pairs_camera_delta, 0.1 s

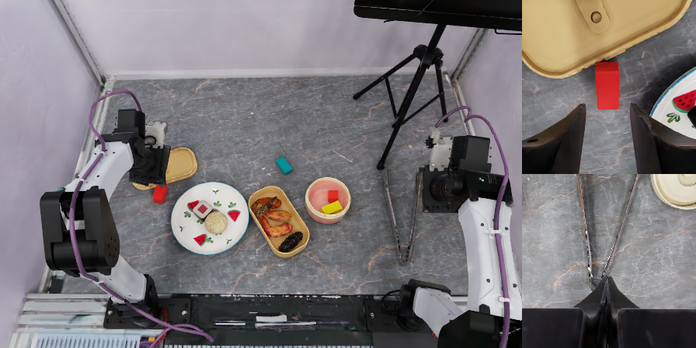R 372 67 884, 4 3 100, 100 0 -4, 0. L -278 19 1036, 7 17 98, 99 11 -9, 40. Camera 969, -3 -49 -87

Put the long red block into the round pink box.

R: position x=+0 y=+0 z=+0 rotation rx=+0.0 ry=+0.1 rz=+0.0 | L: position x=-1 y=+11 z=+13 rotation rx=-0.3 ry=-0.2 rz=-0.1 grip=+1
